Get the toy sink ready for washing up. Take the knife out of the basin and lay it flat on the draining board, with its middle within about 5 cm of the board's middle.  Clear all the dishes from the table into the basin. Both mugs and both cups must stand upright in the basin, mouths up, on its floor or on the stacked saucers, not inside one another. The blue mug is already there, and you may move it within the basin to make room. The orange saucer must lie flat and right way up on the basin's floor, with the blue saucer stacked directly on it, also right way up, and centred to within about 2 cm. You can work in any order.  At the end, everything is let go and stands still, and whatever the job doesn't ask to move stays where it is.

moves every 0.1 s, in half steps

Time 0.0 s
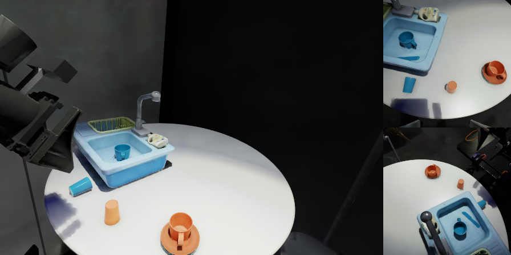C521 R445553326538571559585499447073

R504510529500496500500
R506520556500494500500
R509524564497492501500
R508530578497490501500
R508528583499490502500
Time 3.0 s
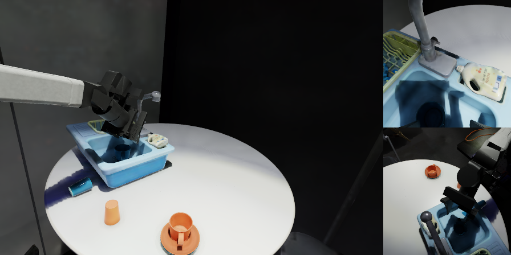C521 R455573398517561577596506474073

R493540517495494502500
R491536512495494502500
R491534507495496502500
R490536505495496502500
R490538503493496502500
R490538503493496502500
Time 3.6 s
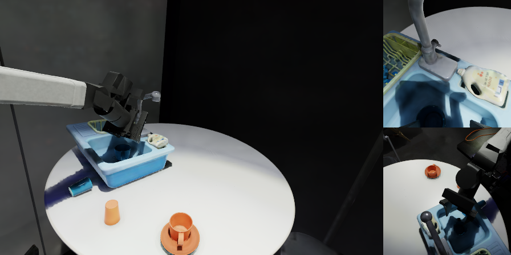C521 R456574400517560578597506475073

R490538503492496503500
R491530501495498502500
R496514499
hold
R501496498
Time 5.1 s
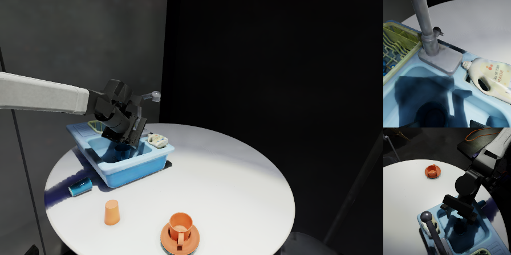C521 R454580400515563576597506476073

R502490501
R502488501
R502488501
R502490501
R503490503
R502492505
R502492505502500501460
R502492505502500501460
R502492505502500501464
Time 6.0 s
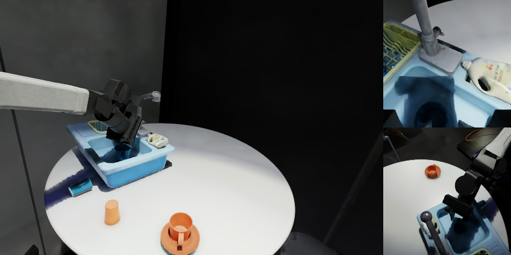C521 R454580400515563576597506476039

R502492505502500501486
R502494505500500500507
R503496503
R500506500
R500518496
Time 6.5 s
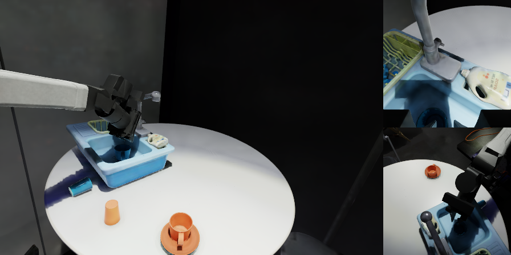C521 R455576402515561578597506476025

R498526493495500502500
R498522495
R499526502495500502500
R500532504495500502500
R505542510492500503500
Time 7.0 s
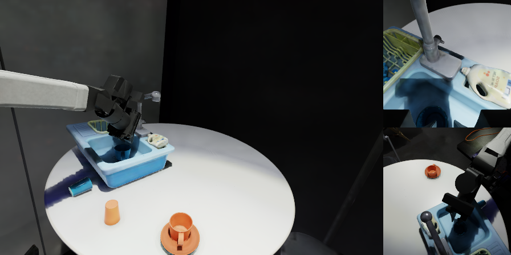C521 R455577401515562577597506476025

R507548516492500503500
R507544516492500503500
R505542509492500503500
R502534505492500503500
R502530505
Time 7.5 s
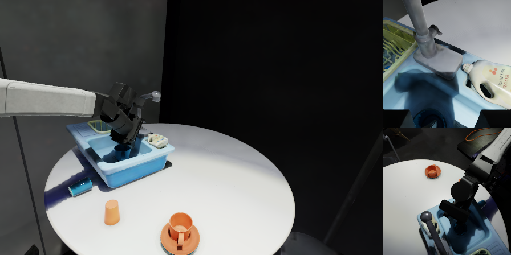C521 R455583403514565575597507476025

R502530505
R502528505
R502530505495500502500
R502532505
R502528505
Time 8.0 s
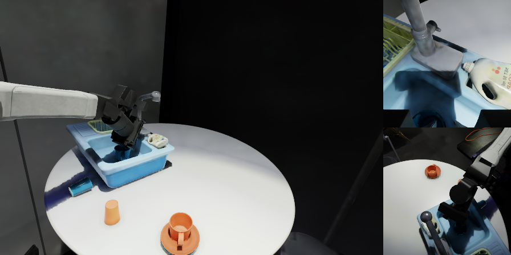C521 R456586404514566574597507476025

R501524503
R501518503
R503516503
R501516503
R501516503
R500514504
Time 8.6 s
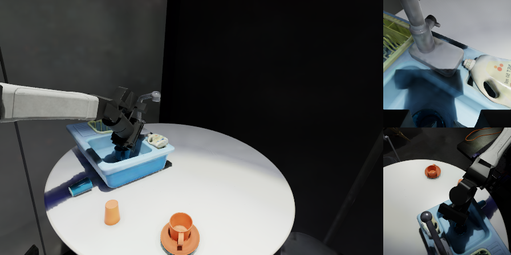C521 R455587403513567573597507476025

R503510503
R503502503
R501494503
R500492504
R501492503
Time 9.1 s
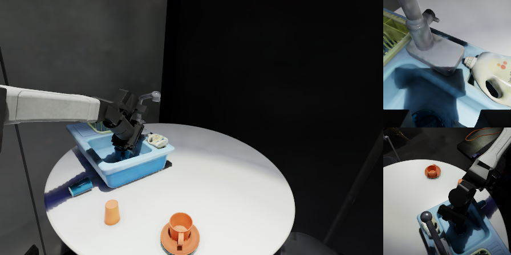C521 R456589404513568573597507476025

R501494503
hold
hold
R500498500500500500475
R500498500500500500475
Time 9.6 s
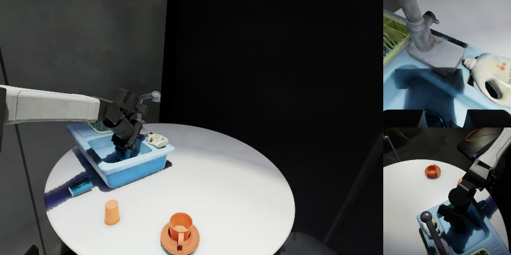C521 R456589404513567573597507476012

R500490500503500499488
R500486500503500499495
R500464500505500498495
R500442500510500495495
R492422499512494496495
R482402497516490498495
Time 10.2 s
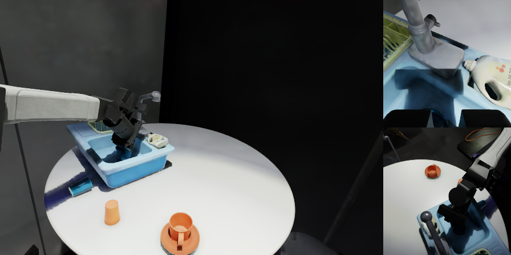C521 R455587404513566574597508477005

R457398496513474501495
R435404496512462503495
R415434499504454501495
R402462502498452499495
R404480503494458498495
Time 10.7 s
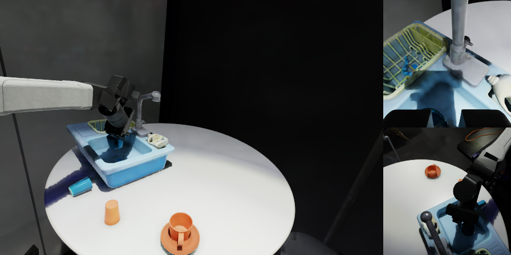C521 R445577406497563577600509497005

R418504500491468496495
R440532494486478497495
R461552489484486498495
R473554487484490498495
R478548489486492497495
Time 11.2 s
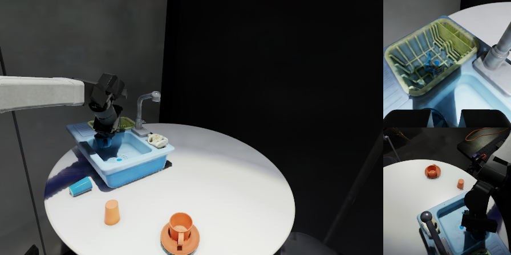C521 R436578407489566574599507508005

R480536492488494497495
R481534493490494498495
R486536492490496498495
R490536494490498498495
R490534494490498498495
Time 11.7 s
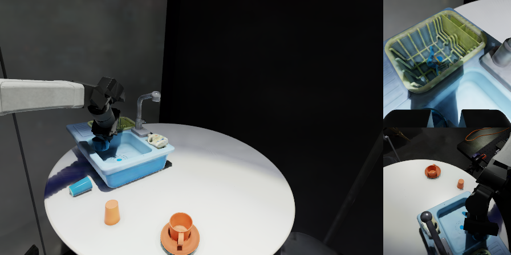C521 R434582406487568572599507511005

R490532494492498499495
R490526494492498499495
R489518496
R489516496
R489516496
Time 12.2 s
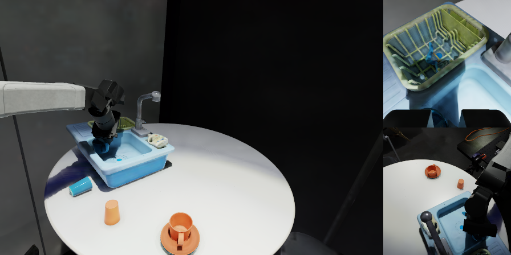C521 R434584406487570571599507510005

R489514496
R491512496
R490510498
R492508499
R492506499
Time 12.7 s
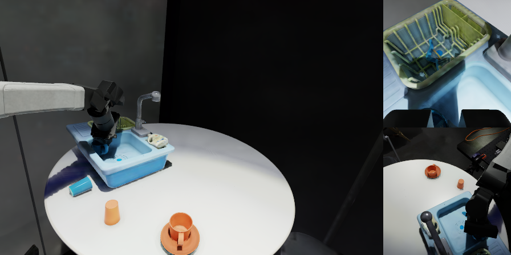C521 R434586405488571569599506510005

R494504500
R496500500
R495500502
R495500502
R496500500
R496500500
R496500500
R496500500
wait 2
R499496504
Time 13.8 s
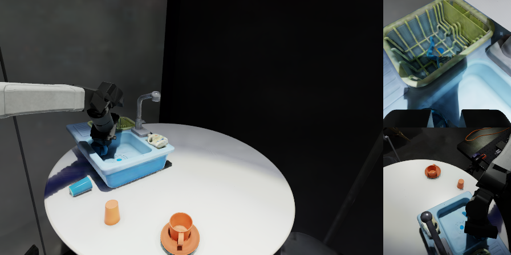C521 R433587405487572568599507511005

R499494504
R499494504
R499494504
R500494504
R500498504
R501502503
R499506502
R499510502
R499506502
hold
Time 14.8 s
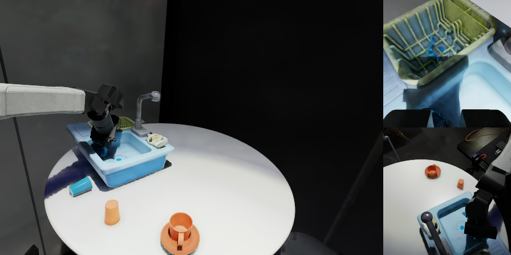C521 R433588405487572568599507512005

R502496501
R503496499
R503496499500502500517
R503498499498502499517
R503496499498502499516
R510498497
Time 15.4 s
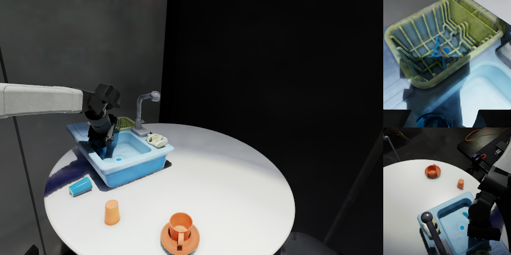C521 R430588406485571569599508513022

R522498494
R522498494
R517498494
R517500494
R515496495499504497500
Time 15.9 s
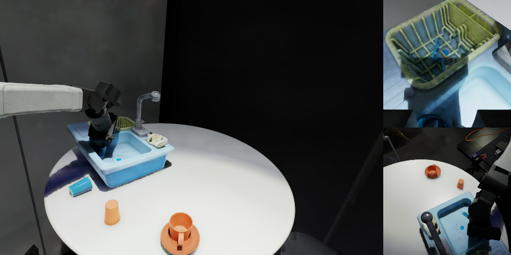C521 R431587406486571569599507513022

R509492495501502498500
R502472494505500498500
R498450493508500497500
R497426492512500496500
R497398492519500495500
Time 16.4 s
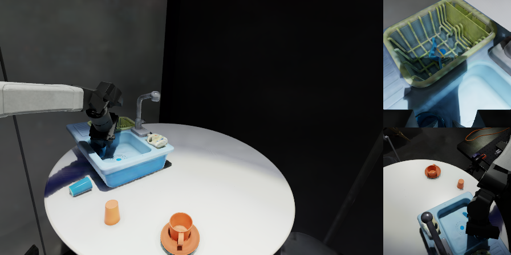C521 R432585405487571569599507512022

R497376492523500492500
R498368495524500492500
R506398491517506496500
R511434483507512498500
R523480468493524506500
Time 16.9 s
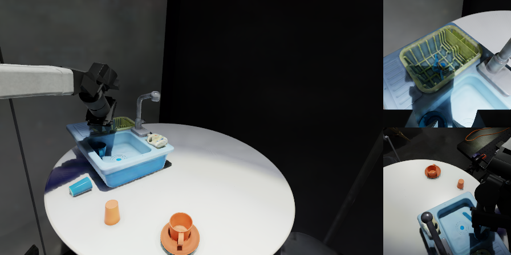C521 R432571404490566575599504509022

R533508455483532511500
R537526444475536514492
R538538437471538514492
R536546437468538515491
R530554439467538517500
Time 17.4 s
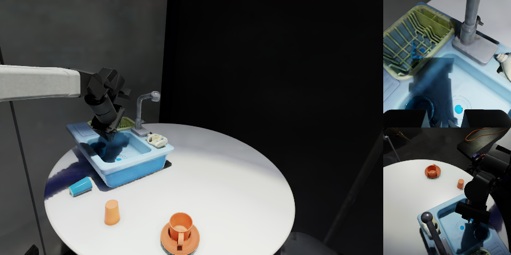C521 R440576397499574567599511489009

R518548453475528514500
R515550461476524512500
R513550466479522511496
R512550468479520511500
R512544470481518510500
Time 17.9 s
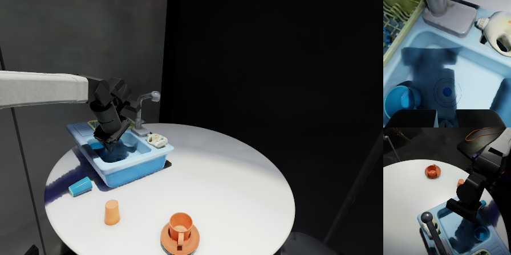C521 R444584388503583555594516470000

R508528480489512506500
R506522485491510505500
R504518489492510503500
R503524486490510505500
R505526487490510505500
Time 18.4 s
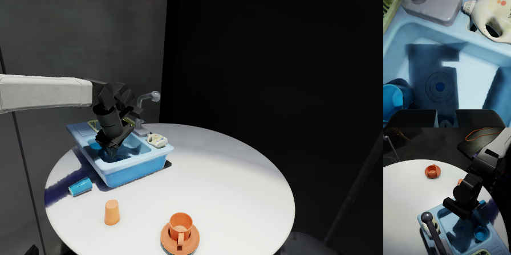C521 R445587386504586551591517463000

R508528486490508505500
R508526486490508505500
R504518489492506503500
R503512493495504502500
R500510496
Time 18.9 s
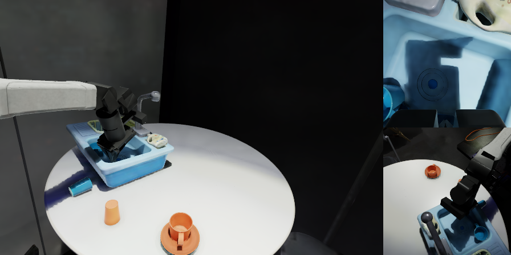C521 R447589384504588547589517459000

R498508499
R500506500
R500508500
R500506500
R498506499
R498504499
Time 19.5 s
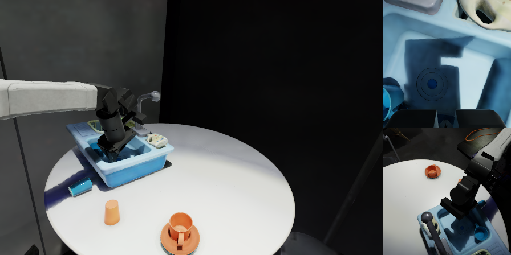C521 R447590384504589546589517458000

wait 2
R498504499
R498506499
R498512499
R499518497497500501500
R499516497
R500516500
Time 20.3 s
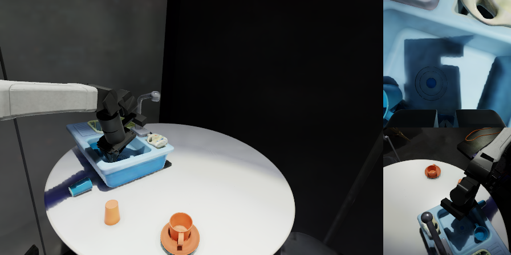C521 R446591383504589545589517458000

R500520500497500501500
R501522498
R500520500
R502516501
R502514501
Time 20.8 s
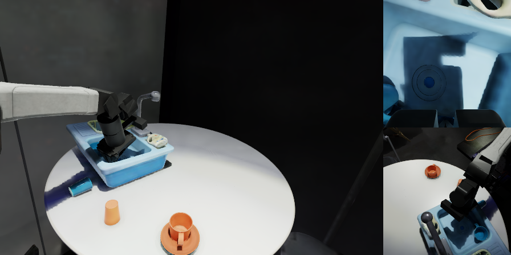C521 R446594383503590544589517458000

R502510501
R502510501
R501510498
R501510498
R501510498
